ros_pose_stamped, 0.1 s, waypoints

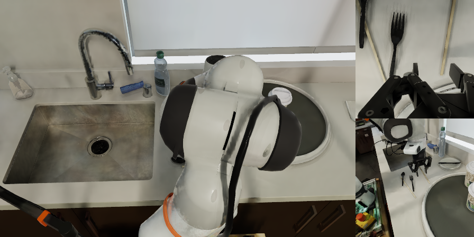R 421 -117 66, -1 -3 -100, 100 -9 -1, 54. Camera -241 36 913, 65 -2 -76, -4 -100 0
pose: {position: {x: 0.4211, y: -0.1170, z: 0.0657}, orientation: {x: 0.736, y: 0.676, z: -0.012, w: 0.007}}
gripper: {position: 0.0537}

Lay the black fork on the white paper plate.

pose: {position: {x: 0.3753, y: -0.1025, z: 0.0651}, orientation: {x: 0.767, y: 0.642, z: 0.002, w: 0.000}}
gripper: {position: 0.0540}
